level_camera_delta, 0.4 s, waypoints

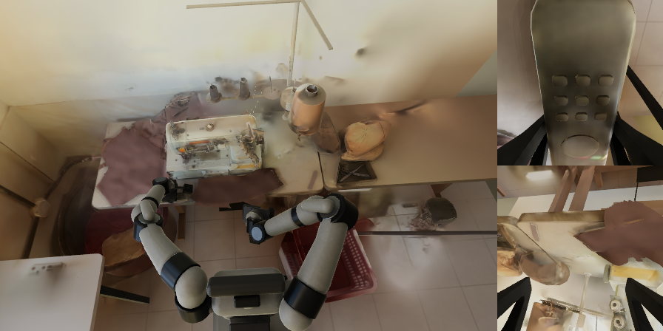R 31 1118 413, 32 77 55, -94 23 23, 80. L -405 1281 544, -9 100 -2, 8 -1 -100, 45. Camera 1304, -2 87 49, 100 2 0

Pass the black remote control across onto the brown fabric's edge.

R499500500499500500501 L497507504501500501455
